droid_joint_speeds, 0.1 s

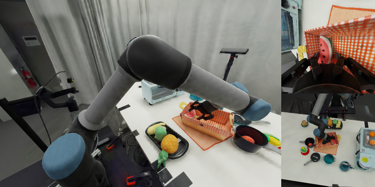R joints -208 -44 74 -97 -63 -44, 685 -84 64, -12 56 -82, 14 -81 -58, 61. Camera 105 -327 558, 49 73 -48, 80 -60 -10

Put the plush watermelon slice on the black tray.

[0.02, 0.02, 0.06, -0.09, 0.01, 0.02, 0.28]
